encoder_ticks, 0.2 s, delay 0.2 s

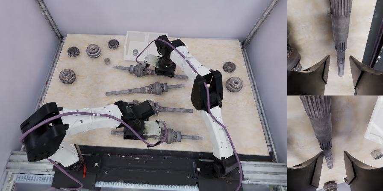R joints 27 146 134 -66 6 -58, 491 -108 34, 22 2 -97, 97 -11 22, 48. L joints -59 91 53 -41 5 33, 146 76 37, 1 -20 -98, -100 4 -2, 48. Camera -81 16 840, 46 2 -89, 4 -100 0
2351,3710,3578,1300,2114,1388,48,1373,3088,2655,1577,2103,2420,48

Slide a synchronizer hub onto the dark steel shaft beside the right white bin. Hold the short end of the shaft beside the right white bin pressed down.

2352,3683,3550,1287,2109,1385,48,1371,3084,2672,1525,2102,2417,48
